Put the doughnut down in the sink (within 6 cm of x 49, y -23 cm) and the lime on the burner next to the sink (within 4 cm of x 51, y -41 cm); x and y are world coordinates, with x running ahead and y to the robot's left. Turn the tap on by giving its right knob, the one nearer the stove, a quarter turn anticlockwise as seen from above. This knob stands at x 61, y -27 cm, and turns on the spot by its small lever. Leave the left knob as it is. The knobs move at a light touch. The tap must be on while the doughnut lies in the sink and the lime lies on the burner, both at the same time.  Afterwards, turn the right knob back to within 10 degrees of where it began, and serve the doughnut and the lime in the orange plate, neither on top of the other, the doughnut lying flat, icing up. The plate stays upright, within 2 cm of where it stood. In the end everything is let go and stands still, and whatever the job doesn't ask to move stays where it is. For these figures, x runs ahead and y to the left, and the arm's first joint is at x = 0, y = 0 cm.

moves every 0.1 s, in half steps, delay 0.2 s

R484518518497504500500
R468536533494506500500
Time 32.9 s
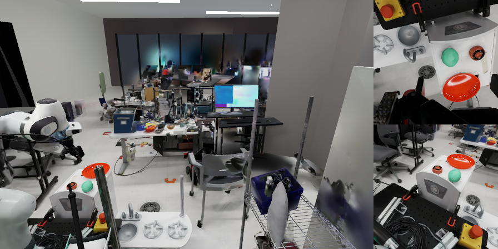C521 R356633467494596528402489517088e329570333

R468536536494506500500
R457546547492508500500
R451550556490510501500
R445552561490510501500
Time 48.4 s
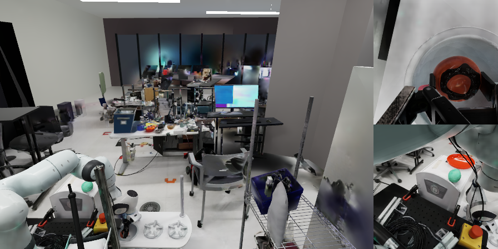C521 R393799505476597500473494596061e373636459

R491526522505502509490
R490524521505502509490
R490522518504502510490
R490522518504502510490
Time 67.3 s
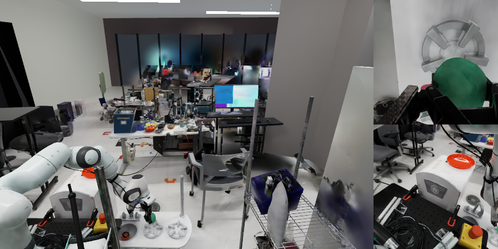C521 R440773510519598499491503600055e369625461

R501572504507508504490
R501564504506508506490
R501560501506508506490
R500558500506510506490
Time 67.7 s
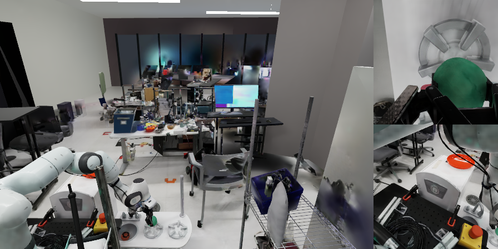C521 R442780510519598499490502600055e370632461

R496558499506510506490
R494558497504510507490
R493554496504508507490
R492548494504508507490
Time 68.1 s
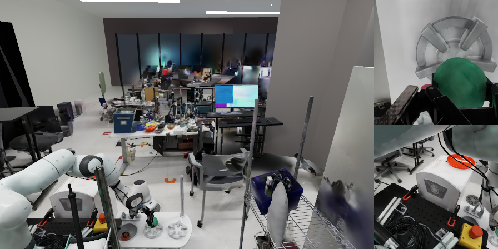C521 R443783511520598500491502600055e371636461

R492544494504508507490
R492540494504508507490
R490538493504508507490
R490536493504510507490
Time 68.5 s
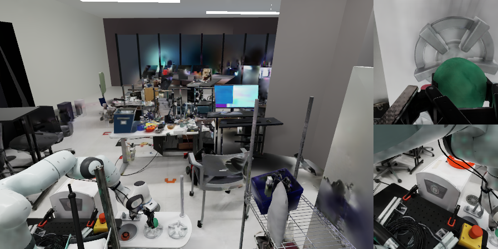C521 R443784511520598500490502600055e371638460

R489536491504510507490
R492532494503508506490
R494522497501506504490
R497512500
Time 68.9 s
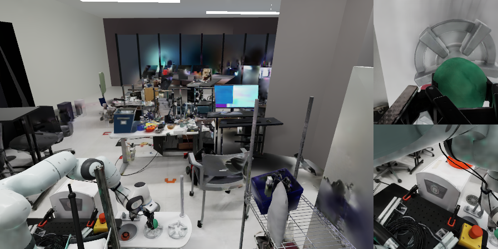C521 R442787511518598501493501600055e372640460

R497502503
R499496504
R499496501
R499496499
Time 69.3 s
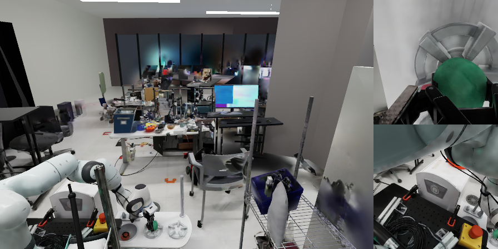C521 R442790510517598501495500600055e373642459

R499498496
R499498496
R499498496
R499498496
R499498496
R499498496
R499498496
R499498496
R499498496
R499498496
R500496497
R499496499
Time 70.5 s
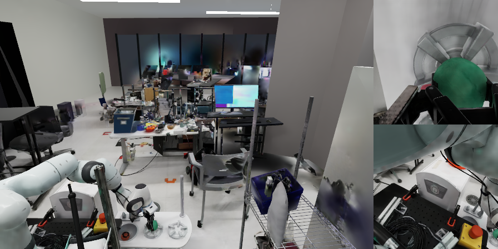C521 R442790511517599501495500600055e373642459

R500496500
R500496500
R500496500500498500533
R500496500500498500533
R500496500500498500533
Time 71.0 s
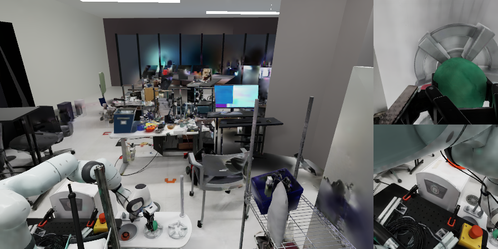C521 R442790511517599501495500600055e373642459

R500498500500498500526
R500498500500498500517
R500500500500498500509
hold
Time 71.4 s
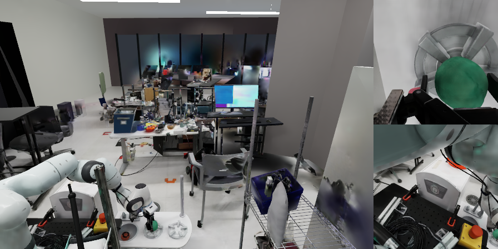C521 R442789511517599501495500600083e372642459

hold
hold
hold
hold
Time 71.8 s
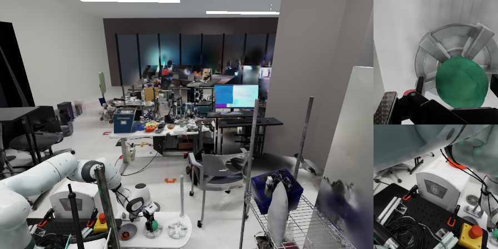C521 R442789510517599501495500600088e372641459

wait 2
R496470501
R490438501
R480400505
R467372509
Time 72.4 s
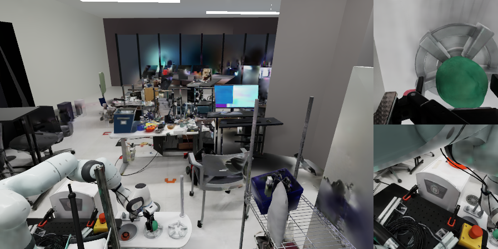C521 R442787511517599501494500600088e372638459

R453386526498494510460
R443408538495486518460
R448444530494486520460
R447472540494484523462
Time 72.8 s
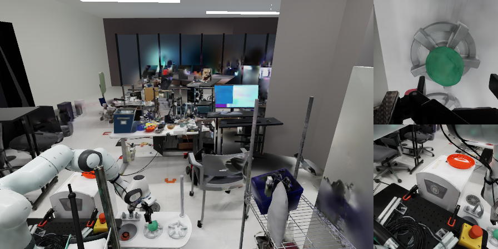C521 R437771516514599502491499600076e370626461

R447494548494480525471
R451504556495480524480
R452512568498482527489
R455518574498482527500
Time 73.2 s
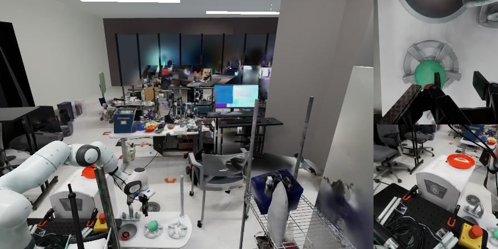C521 R429767521505600500483501599044e369621461

R457528574499484525500
R465536567500486523500
R472540557501488518500
R481540549501492516500
